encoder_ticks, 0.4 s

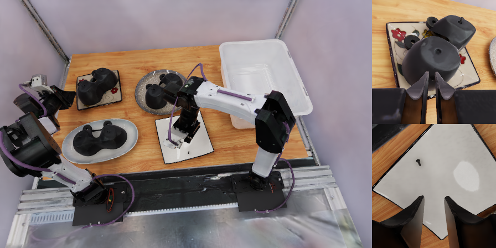R joints 51 100 82 -73 -23 -98, 176 -39 113, -32 22 -92, 52 85 3, 30. L joints 34 93 40 37 46 -7, 405 425 134, 95 -22 -20, -15 -93 32, 6. Camera -166 -18 847, 47 -3 -88, -8 -100 -1
2631,3187,2978,1218,1787,931,30,2433,3110,2502,2469,2567,1966,6

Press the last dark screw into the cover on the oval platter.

2636,3195,2972,1208,1799,924,30,2427,3115,2508,2501,2578,1954,0
